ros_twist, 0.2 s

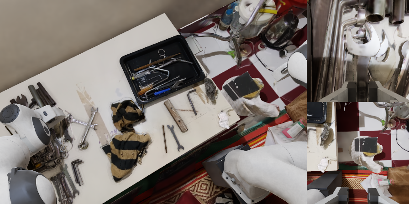R 219 -573 297, -1 0 -100, -6 -100 0, 23. L 558 332 35, -1 0 -100, 15 -99 0, 13. Camera 170 18 1015, 26 -15 -95, -50 -87 0

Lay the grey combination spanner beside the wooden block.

right_twist: {linear: {x: 0.000, y: 0.000, z: 0.000}, angular: {x: 0.00, y: 0.00, z: 0.00}}
right_gripper: {position: 0.023}
left_twist: {linear: {x: -0.029, y: -0.080, z: 0.165}, angular: {x: 0.00, y: 0.00, z: 0.00}}
left_gripper: {position: 0.000}
